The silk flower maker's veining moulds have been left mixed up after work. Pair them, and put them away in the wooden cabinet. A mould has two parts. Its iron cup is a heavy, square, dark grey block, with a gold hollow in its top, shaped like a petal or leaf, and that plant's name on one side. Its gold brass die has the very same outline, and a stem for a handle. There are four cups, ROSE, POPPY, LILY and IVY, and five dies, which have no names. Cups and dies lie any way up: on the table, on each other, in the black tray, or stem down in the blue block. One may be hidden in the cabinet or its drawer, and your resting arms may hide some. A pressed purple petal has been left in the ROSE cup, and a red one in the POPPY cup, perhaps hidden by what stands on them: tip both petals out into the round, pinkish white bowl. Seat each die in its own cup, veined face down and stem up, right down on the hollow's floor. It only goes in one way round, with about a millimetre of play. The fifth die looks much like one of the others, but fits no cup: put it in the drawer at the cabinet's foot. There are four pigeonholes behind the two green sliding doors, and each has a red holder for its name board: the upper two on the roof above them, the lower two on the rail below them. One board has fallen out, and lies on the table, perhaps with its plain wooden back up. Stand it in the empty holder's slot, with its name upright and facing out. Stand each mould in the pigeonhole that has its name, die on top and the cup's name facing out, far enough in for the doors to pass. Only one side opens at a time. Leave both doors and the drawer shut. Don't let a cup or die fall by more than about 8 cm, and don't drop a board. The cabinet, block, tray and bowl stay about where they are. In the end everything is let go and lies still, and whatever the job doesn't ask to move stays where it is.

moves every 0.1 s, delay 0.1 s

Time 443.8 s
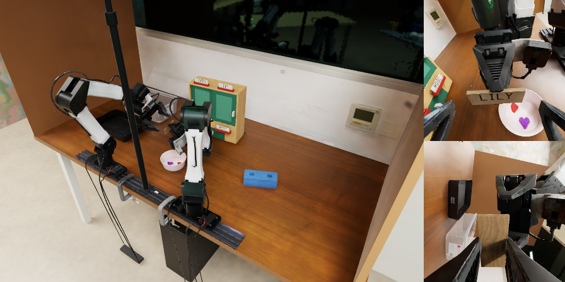C535 R449679535412498548493402482029 L446675537585534459451522416092

L507504498496498503500
L507505498497498502500
L506504499497498502500
L506504498497498502500
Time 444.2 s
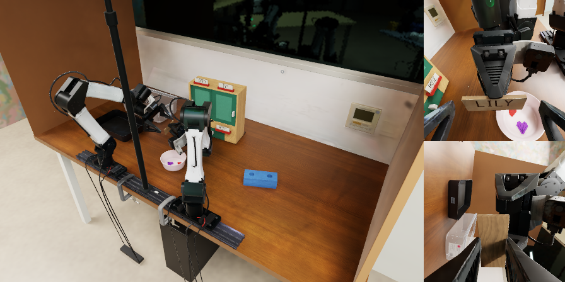C535 R449679535412498548493402482029 L448676536585533459451520415092

L507504498498498502500
L506504498498498502500
L503504500498498502500
L502503502
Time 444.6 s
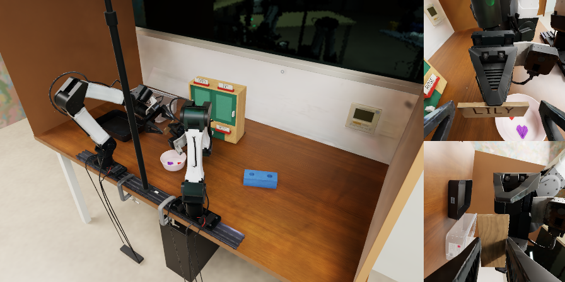C535 R449679535412498548493402482029 L450677535585534459451519415092

L501502502
L501501502
L501501502
L501501502
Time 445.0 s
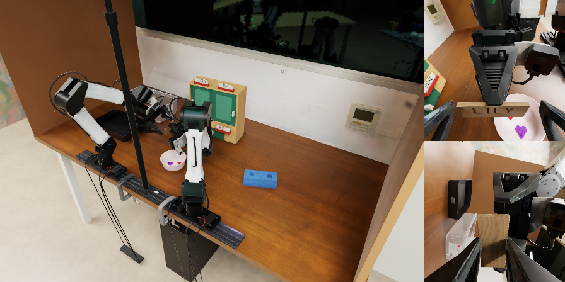C535 R449679535412498548493402483029 L450677535585534459452518414092

L501501502
hold
hold
hold
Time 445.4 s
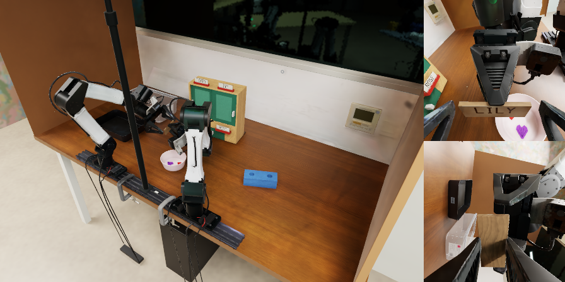C535 R449679535412498548493402483029 L450677535585534460452518414092

hold
L500501500500500500460
L500501500500500500460
L500501500500500500460
